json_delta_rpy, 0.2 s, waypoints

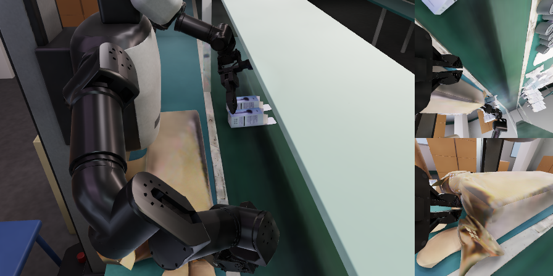R 147 -281 66, -60 50 -63, 61 -23 -76, 3. L 361 302 149, 1 -78 -62, -47 -55 69, 3. Camera 181 -809 818, 6 81 -58, 100 -7 0

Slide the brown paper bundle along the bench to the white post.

{"right": {"position": {"x": -0.6, "y": 6.2, "z": 0.9}, "rotation": {"roll": 0.3, "pitch": -0.1, "yaw": 0.1}, "grip": 0.04}, "left": {"position": {"x": 0.0, "y": 0.1, "z": 0.1}, "grip": 0.04}}
